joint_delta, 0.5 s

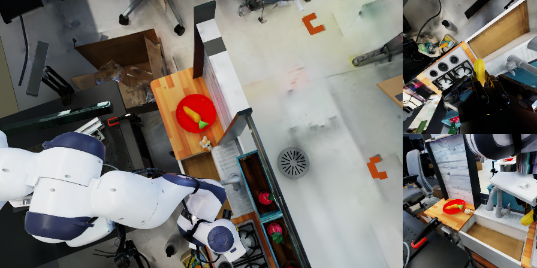R joints -18 50 -16 -100 22 155 -16, 565 -377 267, 10 -9 -99, 51 86 -3, 28. Camera 534 -187 1388, 5 16 -99, 95 -31 0

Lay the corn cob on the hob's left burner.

R451626494690517447554472
